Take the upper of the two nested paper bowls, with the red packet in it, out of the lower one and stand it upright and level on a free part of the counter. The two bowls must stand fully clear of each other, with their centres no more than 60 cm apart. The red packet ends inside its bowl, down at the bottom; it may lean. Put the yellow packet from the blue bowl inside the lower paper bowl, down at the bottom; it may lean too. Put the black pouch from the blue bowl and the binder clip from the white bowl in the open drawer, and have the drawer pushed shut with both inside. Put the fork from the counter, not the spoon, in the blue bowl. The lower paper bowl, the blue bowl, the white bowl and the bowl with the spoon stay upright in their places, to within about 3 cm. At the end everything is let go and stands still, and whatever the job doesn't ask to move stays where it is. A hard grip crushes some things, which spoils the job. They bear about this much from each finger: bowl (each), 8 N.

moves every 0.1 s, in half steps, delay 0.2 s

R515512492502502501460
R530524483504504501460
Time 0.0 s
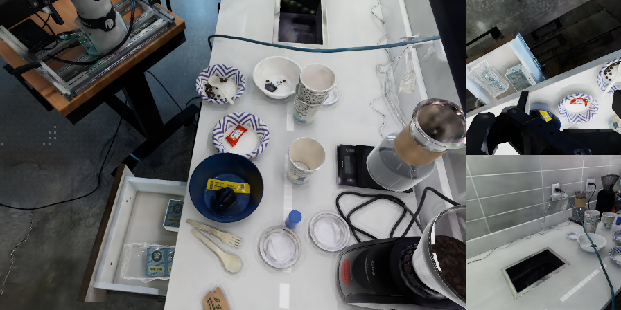C563 R425602380521596480558504581087e355546498

R557548466508510502460
R584566451510514501460
R609584437514518502460
R622594426518520503467
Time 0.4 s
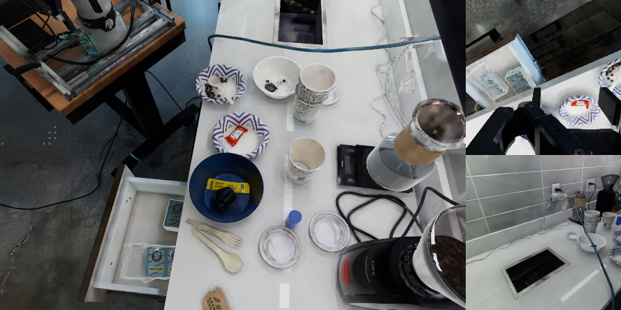C563 R429607378520596481560503580055e359543494

R631598418517520505477
R635598411519522505487
R636598407519522505500
R637598405517522505500
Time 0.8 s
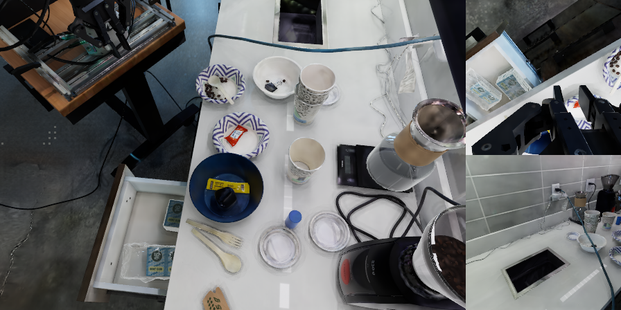C563 R447624368516598489568497573021e375536475

R637598405517522505500
R637598405517524505500
R639598406517524505500
R639598406515524504500
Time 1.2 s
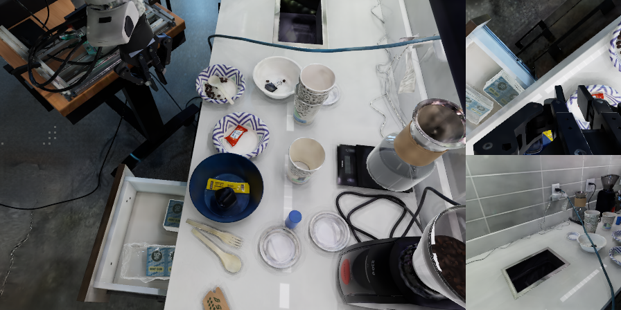C563 R462637359513599497574492567021e392536458

R633600411515522504500
R627600417515520504500
R602596433513516504500
R579590447512512503500
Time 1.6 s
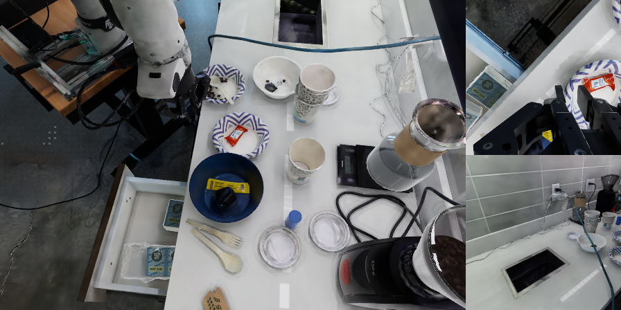C563 R480652348511599502581489558021e411543441

R551574467508508500500
R533556480506506500500
R520528487503504497500
R515506490
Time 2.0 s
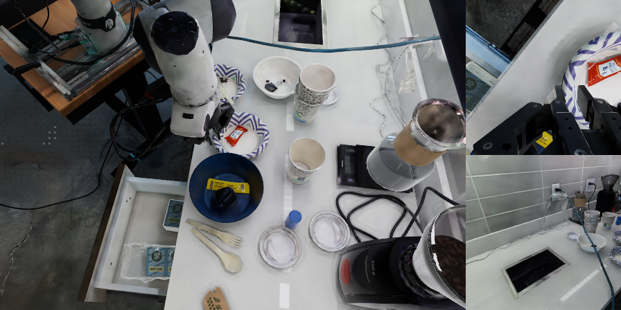C563 R488666343509599506583489554021e422552432

R515494492
R514490494
R514490494
R510494494
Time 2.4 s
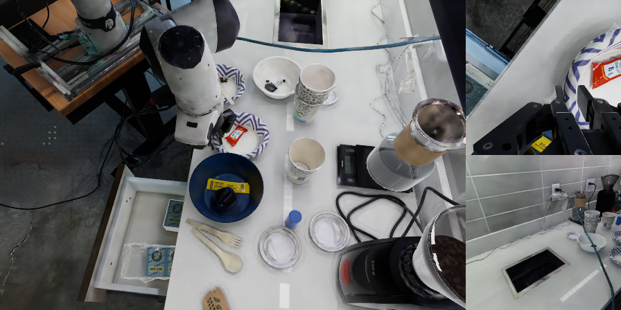C563 R489668342509599507584489554021e424554430

R505496497
hold
hold
hold
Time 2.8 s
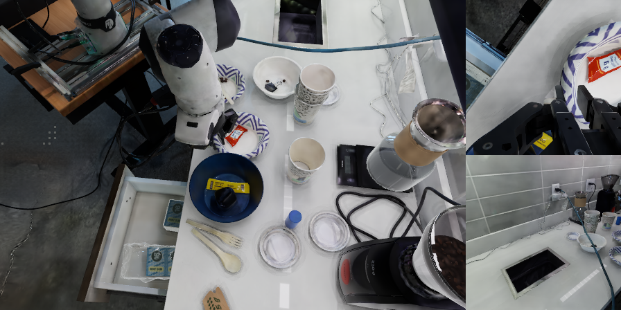C563 R490667341511599506584487553021e424554430

hold
R501508502
R503514503
R503516505
R503520505
R499522504
R499522502
R498520501
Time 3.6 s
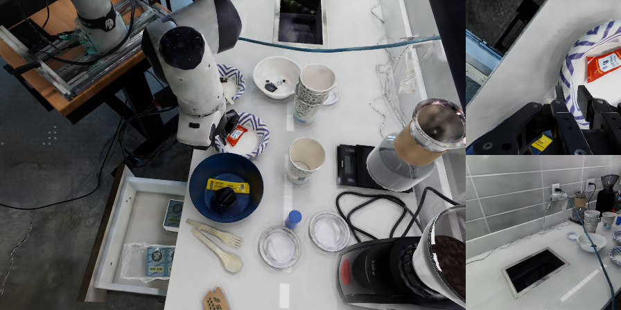C563 R491669342511599506584487553021e425555429

R497516503
R497512503
R497508503
R497506503
